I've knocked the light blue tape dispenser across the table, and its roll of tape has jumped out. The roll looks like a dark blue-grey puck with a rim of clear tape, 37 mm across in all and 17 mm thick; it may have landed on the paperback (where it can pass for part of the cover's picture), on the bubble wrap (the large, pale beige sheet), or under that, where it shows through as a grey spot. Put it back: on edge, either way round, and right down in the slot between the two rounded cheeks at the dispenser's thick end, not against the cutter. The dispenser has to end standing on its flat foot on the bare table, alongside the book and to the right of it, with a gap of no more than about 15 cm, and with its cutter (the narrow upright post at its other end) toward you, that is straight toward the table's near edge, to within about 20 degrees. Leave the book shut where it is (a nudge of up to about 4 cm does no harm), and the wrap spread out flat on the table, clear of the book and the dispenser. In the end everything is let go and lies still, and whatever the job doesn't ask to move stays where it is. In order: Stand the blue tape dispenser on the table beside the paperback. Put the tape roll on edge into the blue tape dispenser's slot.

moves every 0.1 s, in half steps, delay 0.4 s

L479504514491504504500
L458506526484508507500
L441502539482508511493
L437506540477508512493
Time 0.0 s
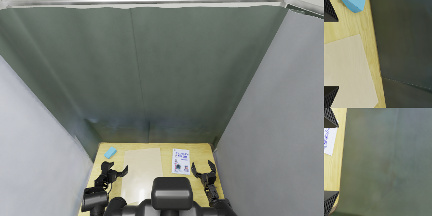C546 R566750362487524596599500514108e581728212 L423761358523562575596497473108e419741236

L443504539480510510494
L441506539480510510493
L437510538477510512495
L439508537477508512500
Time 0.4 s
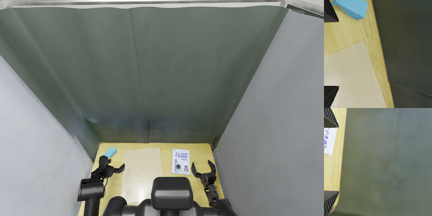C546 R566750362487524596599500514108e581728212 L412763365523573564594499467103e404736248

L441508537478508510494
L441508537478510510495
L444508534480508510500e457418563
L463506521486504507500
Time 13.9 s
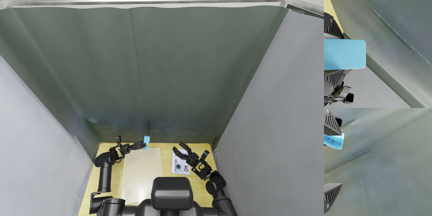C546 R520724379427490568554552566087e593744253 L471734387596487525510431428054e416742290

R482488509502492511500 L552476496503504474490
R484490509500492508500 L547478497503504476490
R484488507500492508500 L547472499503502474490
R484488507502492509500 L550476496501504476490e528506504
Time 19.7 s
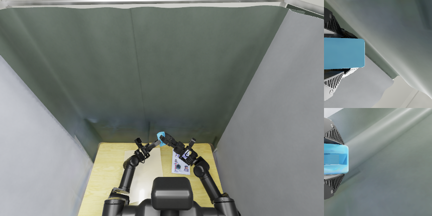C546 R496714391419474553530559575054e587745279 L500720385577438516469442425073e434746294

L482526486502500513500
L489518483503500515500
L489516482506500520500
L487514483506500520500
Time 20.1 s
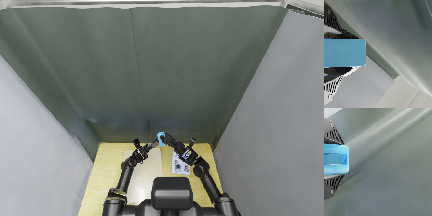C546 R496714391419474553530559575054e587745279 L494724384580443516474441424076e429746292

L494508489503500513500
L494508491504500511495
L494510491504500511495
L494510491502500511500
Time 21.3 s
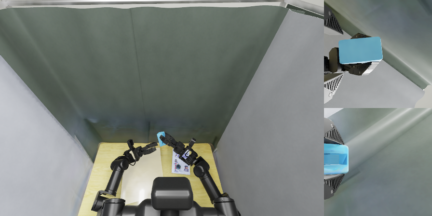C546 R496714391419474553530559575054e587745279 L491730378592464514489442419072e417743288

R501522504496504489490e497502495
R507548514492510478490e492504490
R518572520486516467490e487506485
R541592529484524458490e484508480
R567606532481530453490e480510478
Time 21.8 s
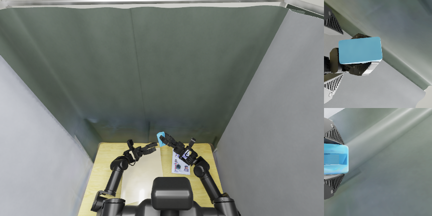C546 R496717392419480555535558573054e587746278 L491730378592464514489442419072e417743287

R600622531478536449490e479510473
R634626523475540444490e479508471
R663624511473546443490e477508471
R685610495474548446490e477508471
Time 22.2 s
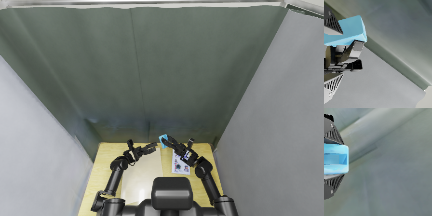C546 R504735397426508567561552560054e584747275 L491730378592464514489442419072e417743287

R691598476474548450490e479506471
R684580460473544454490e482504476
R659560451477538463490e486504481
R623538456483530472490e489502483
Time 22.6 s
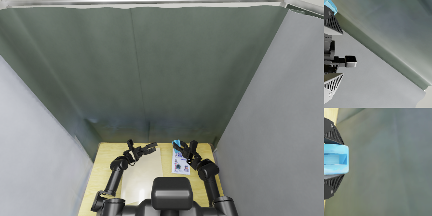C546 R536761399462547580592528527054e580749270 L491730378592464514489442419072e417743287

R574524468489518483490e492502490
R529508488495508493490e496500497
R509502496
hold
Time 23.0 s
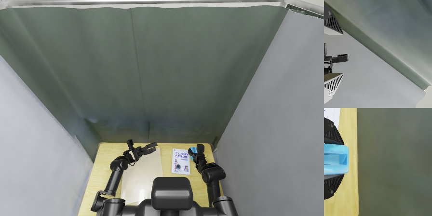C546 R570775390501566575600502497054e577749266 L491730378592464514489442419072e417743287

R504500501
R504500501
R504500501
hold
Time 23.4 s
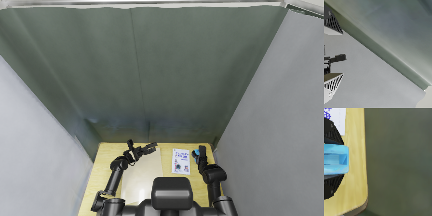C546 R572776389504567574600500494054e576749265 L491730378592464514489442419072e417743287

hold
R502512500 L509510494504500511500
R502522500 L518520489508500520500
R501534496 L526526483510500529500
R499538496e538492483 L531530480512500533500
R499532496e543492488 L531528476511502535500
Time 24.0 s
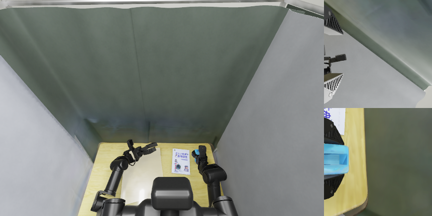C546 R572777389505567575600500494054e578749264 L492732377594469513493443418072e415742287

R503524495 L533530476511502535500
R501514496 L533530476512500533500
R498510498 L534530474512500533500
R500506498500498500507e525494499 L532530474511502535500
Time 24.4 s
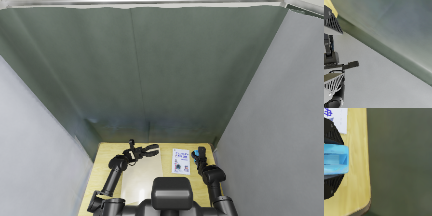C546 R572782389505567574600500494054e580749263 L497737374599488513505448415072e411740286

R500506498e529492500 L531528476511502535500
R505506497498500500518 L535530477513502535500
R501506496498500500518 L536532475514502533500
R498504498498500500517 L538538473512502533500e505500507
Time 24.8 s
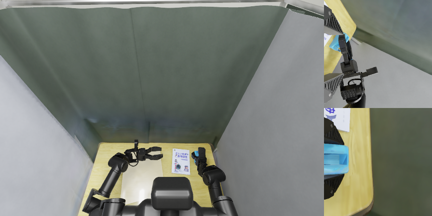C546 R572783389504566575600500494054e583748262 L503745370598513513518458411072e407738285

R498502498500500500508e522494500 L538544473512502533500e510504510
R499492496500500500505e524492501 L542542472512502533500
R504486493 L542542472512502533500
R499486496 L528520481507502518500
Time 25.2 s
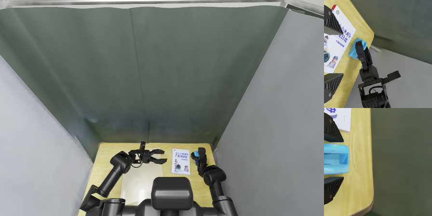C546 R573783389504567574600500494070e586747262 L509754366591537516527471408072e405736286

R502476492 L524516484505502513494
R500468488 L521528488508500520494
R500466488e515496499 L528524481508502520500
R499480494e520494500 L521512488504502511500
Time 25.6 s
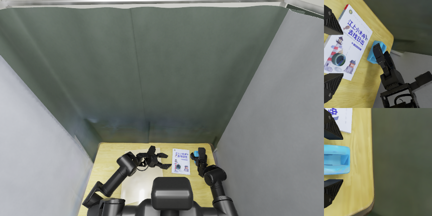C546 R572782388504567574600499495075e588747263 L516762361582554518532484407072e407736289

R502484492 L516508493504502509500
R500484490 L513512497504500511500
R500484490 L516510491504502509500
R500486490 L513508495503502507500
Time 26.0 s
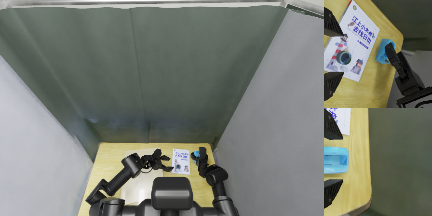C546 R572776386504567574600500495075e589746262 L519767359574564521534492406066e410737292

R500488492e517494497 L511506494503502507500
R500490492e521492498 L511506498503500507500
R500490492 L511506496503500505500
R498490491 L509506496503500505500
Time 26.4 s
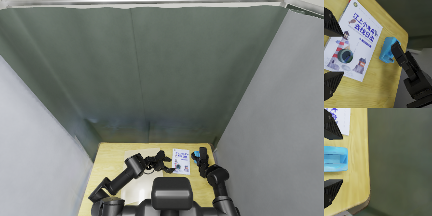C546 R572773384504567574600500495075e590746262 L521770358570568522534496406066e412737294

R499492496 L507504497
R498498498 L506498499
Re513496498 L504496501
Re513496498 L502498500
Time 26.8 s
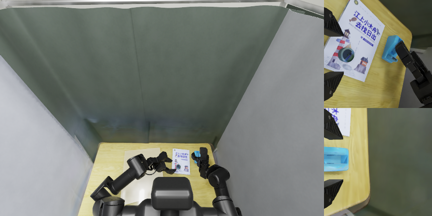C546 R572772383504567574600499495075e592746262 L522772357567570524534499406066e414738295

L502498500
L502498502
hold
hold
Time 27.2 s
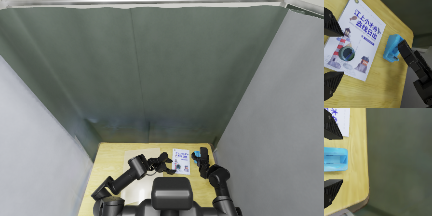C546 R572771383504566575600500494075e592745262 L522772357567571524534499406066e414738296

hold
hold
hold
L515512505500500500495
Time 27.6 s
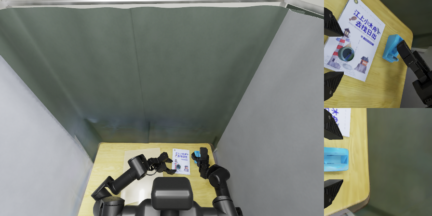C546 R572771383504567574600500494075e593745262 L522772357567570524534500406066e415738296

L531526510500500500495
L535532509500502502492
L527530508500500502494
L521522506
L515518505
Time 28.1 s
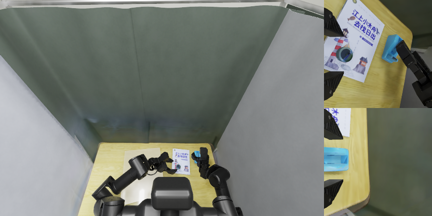C546 R572771383504567574600500494075e593745262 L526774358567570524534500406063e416739297

L513514505
L511512504
L509510504
L507510504
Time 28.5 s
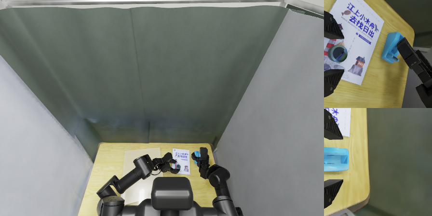C546 R572771383504567574600500494075e593745262 L530779359567571524534500406058e421740298

L507510504
L507510504
L507508504
L504504503500500500467
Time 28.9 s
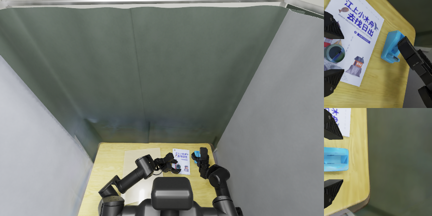C546 R572771383504567574600500494075e593745262 L532781360567571524534500406057e422740299

L500502502500500500467
L500502502500500500475
L498502500500500500490
L498502500500500500490
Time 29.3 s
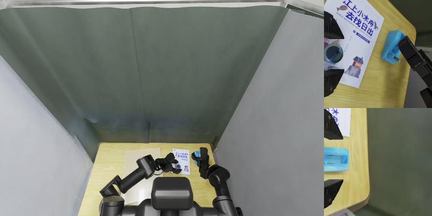C546 R572771383504567574600500494075e593745262 L534782361567571524534500406050e424741299

L498502500500500500490
hold
hold
hold
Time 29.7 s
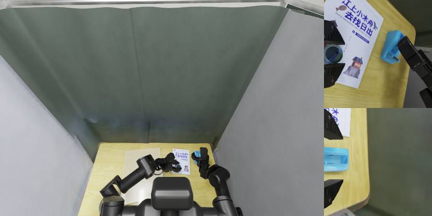C546 R572771383504567574600500494075e593745261 L534782361567570524534500406036e423740299

hold
R487492493501496504500 L498482500502502498490
R475484485502492509500 L496462499505506497490
R462472478504490511494 L491448502512510492490
R453468472503488513494 L486444509518512489490
R445464470505484515492 L480456508521516488490
R447464471505486515494e515492478 L478466508523518486490
R449464469503486515493e514492480 L474476507523518486490
R451466470503486513495 L473482505521518488490
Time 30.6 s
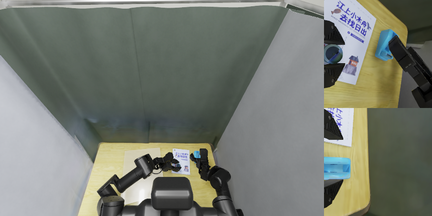C546 R563766377492565575600509503071e594744258 L532773361573564524526507404036e416737298

R451466472505486513493 L472482507523518486490
R447466471505486515495 L474482507523518486490
R447464469503486515492 L472482509521518486490
R445464470505486515494 L473480511521518486490
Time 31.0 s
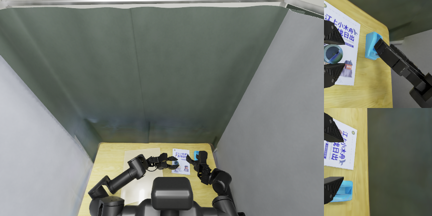C546 R552759371477562575597519514063e595744254 L527766362583551523514522403036e407734295

R447464471505484515492e509492484 L471482512523518486490
R447466469503484515495e513492484 L473480511523518486490
R447466469505486513493 L471480512523516486490
R447464471505486513495 L472476515523518486490
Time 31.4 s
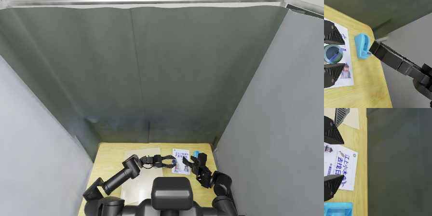C546 R542753366464557574593528524056e595743251 L523762362590540519504535406036e404732293

R445466468503484515493 L474476515523518486490
R447466471505486515495 L476474518523516486490
R467480483502492509500 L485486513514508491490
R469490492500492508500e507498504 L485484513514510491490
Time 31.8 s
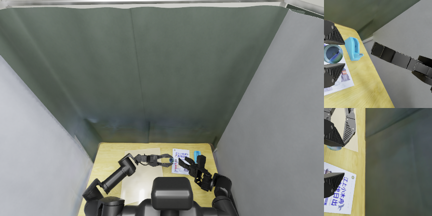C546 R531747360451550571587537534049e596742248 L518758363596528510495550414036e404732295

R465490501504492509500e509498508 L480476508521516488490
R465500509503492507495 L476474516521514486490
R473508513501494506495 L481478514517512489490e542506533
R482506519501496504500 L487484514514510491490
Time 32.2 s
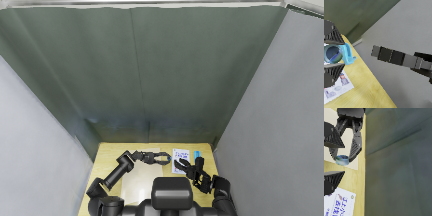C546 R522742356440544567580544542044e596742247 L513754363598518501490564424036e410733300

R487504512 L491486513509504494490
R490500510 L492490511507504495490
R490502510502498502500 L493486507507506495490
R490502510 L496488507507504495490
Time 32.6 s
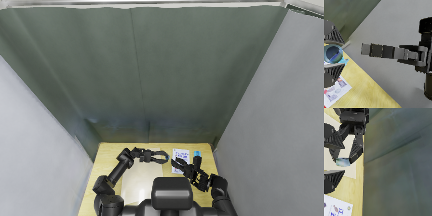C546 R517743358437541565576546545040e596742249 L510751365599511494488573432036e416733305

R490502510502498502500 L495490505507504495490
R490500510e506500509 L495490505507506495490
R492502511502498502500 L495490505507506495490
R494502507 L499492506505502497490
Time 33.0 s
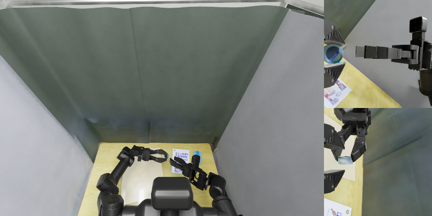C546 R515744360436541565576547546040e595743251 L508749365599509491488576436036e420733308

R497500504 L501496506
R498496502 L502494502
L502494502
L500496502
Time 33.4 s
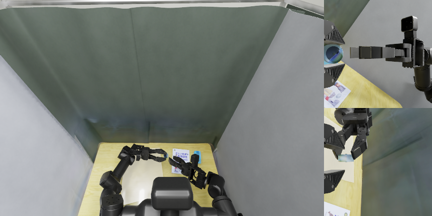C546 R514745361434539564574548547040e596743252 L507748366599507488487579440036e423732311

L500496502
L500496502
hold
hold
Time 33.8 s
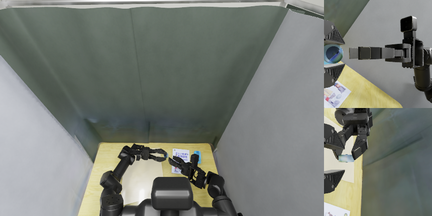C546 R513745361434539564574548547040e596743252 L507748366599507488488579440036e424732311

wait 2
R490504508500500500495
R483508515500500500495
R485510513
R487508512500500500495
R487506512
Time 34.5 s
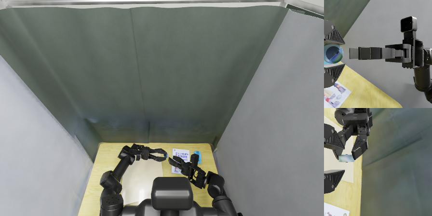C546 R513745362434539564574547547039e595743253 L507747366599506488488579440036e424732311

R488506510
R490506510
R490506510
R490506510
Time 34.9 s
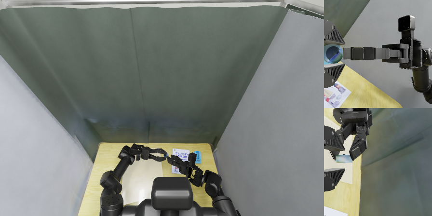C546 R510746364434539564574547548033e593745256 L507747366599506488488579440036e424732311

R494506509
R497504504500500500475e509498506
R500502502500500500475e511496504
R502504500498500500482
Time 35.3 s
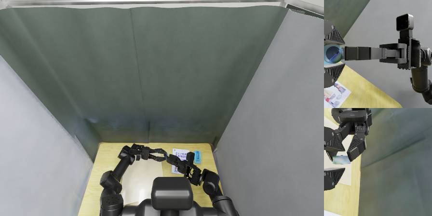C546 R507747366434539564574547548032e592745258 L507747366599506488488579440036e424732311

R500502500498500502491
R500502498500500500491
R500502498500500500491
hold
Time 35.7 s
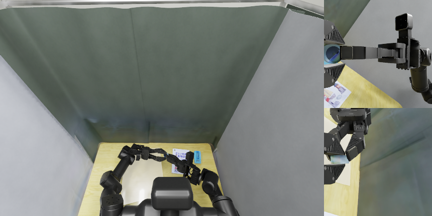C546 R507747367434539564574547547016e592745259 L507747366599506488488579440036e424732311

hold
hold
hold
L502500500500500500514
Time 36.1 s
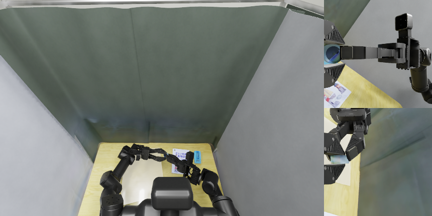C546 R507747367434539564574547547016e592745258 L507747366599506488488579440036e424732311

L500500500500500500507
L500500500500500498505
hold
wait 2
L500500500500500500512
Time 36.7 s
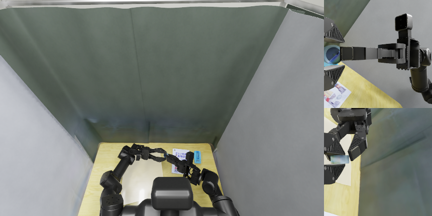C546 R507748366434539564574548547016e593745258 L507747366599506488488579440043e424732311

L498500500500500500512
L494498501500500500513
L487498502500500500507
L467498501500500500507
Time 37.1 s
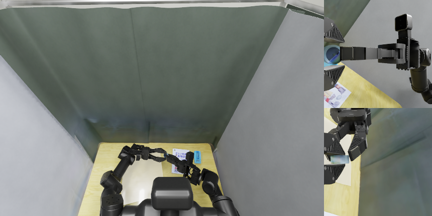C546 R507748366434539564574548547016e593745258 L507748366599506488488579440045e424732312

L455498501500500502505
L461500502
L470496498500500500511
L475494495500502500510e492504490
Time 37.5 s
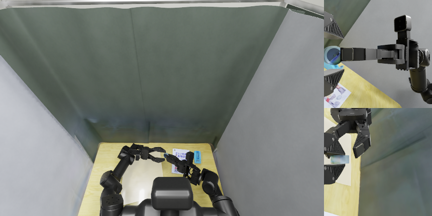C546 R507748366434539564574548547016e593745258 L504747366599505488489579440058e423732311

L476496495500500500507
L482494496
L482498496
L486500497
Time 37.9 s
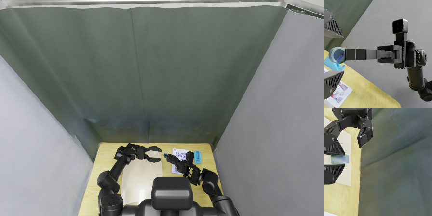C546 R507748366434539564574548547016e593745258 L496746366599506488487579440069e420731310

L488500498
L487500495
L487500495
L491502496
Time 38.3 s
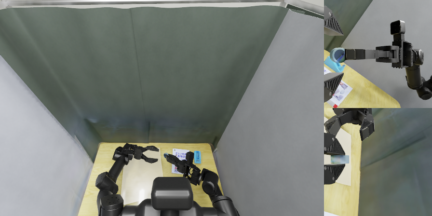C546 R507748366434539564574548547016e593745258 L494745366599506488489579440070e418731309

L496502497
L498504498
L500504498
L500504498
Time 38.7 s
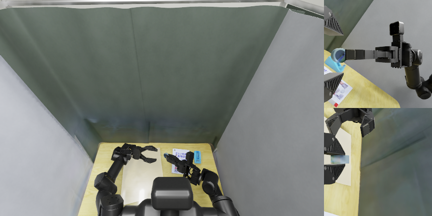C546 R507748366434539564574548547016e593745258 L491744365599505489489579440070e417731309

hold
R523514515497506493490e499500504
R590550547493524474490e498502512
R674580576489544453490e494504517
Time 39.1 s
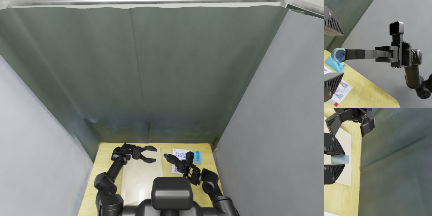C546 R507748366434539564574548547016e592745259 L491744365599506488489579440070e417731309

R737586579487556442490e493504523
R758568557485560442490e493504523
R731546527486552450490e493504523
R651520508490534469490e494502517
R561506502496514489490e496502509
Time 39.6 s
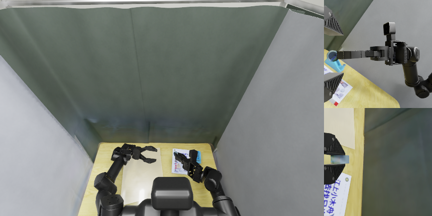C546 R539762379469559574595524521017e592745261 L491744365599506488489579440070e417731309

R508500502
hold
hold
hold
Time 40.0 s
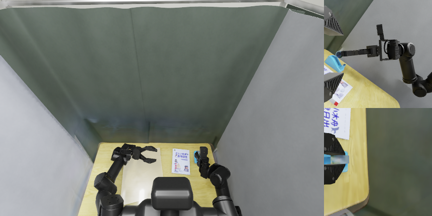C546 R572768382505568573600500494017e591746264 L491744365599506488489579440070e417731309

R498508502
R498516502
R500522498
R501524496e526490493
R500520498e526490495
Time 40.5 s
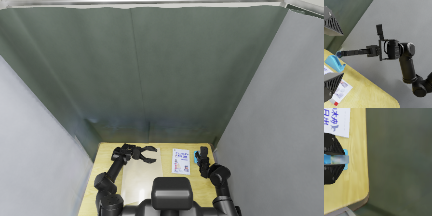C546 R572768382504567574600500494016e591746264 L491744365599506488489579440070e417731309

R501520496
R499522496
R499524496
R499522496
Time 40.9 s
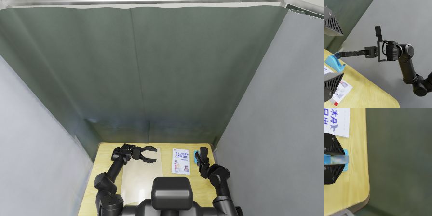C546 R572771383504567574600500494016e593745262 L491744365599506488489579440070e417731309

R501518496
R500518498
R500520498
R499520496
